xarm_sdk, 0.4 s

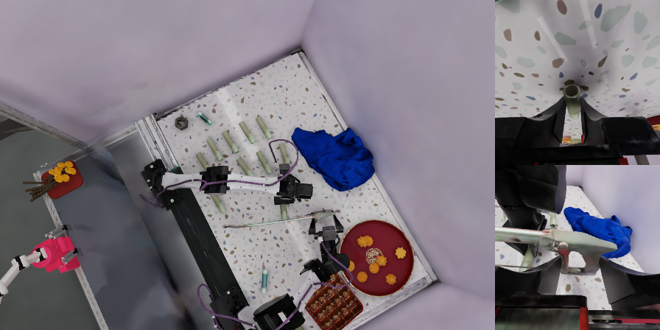R 471 -153 146, 46 88 -11, 88 -43 22, 70. L 384 -29 23, 3 0 -100, 89 -46 3, 25. Camera 219 -13 1434, 9 13 -99, 84 -54 0
right.set_servo_cartesian([471.2, -153.2, 146.3, 116.5, -76.1, 127.0])
right.set_gripper_position(670)
left.set_servo_cartesian([384.2, -29.5, 22.9, 178.5, -0.7, 62.6])
left.set_gripper_position(238)

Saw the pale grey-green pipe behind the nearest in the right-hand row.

right.set_servo_cartesian([465.8, -153.2, 119.5, 130.3, -77.9, 113.5])
right.set_gripper_position(287)
left.set_servo_cartesian([381.3, -35.3, 15.6, 178.9, -0.3, 62.8])
left.set_gripper_position(0)
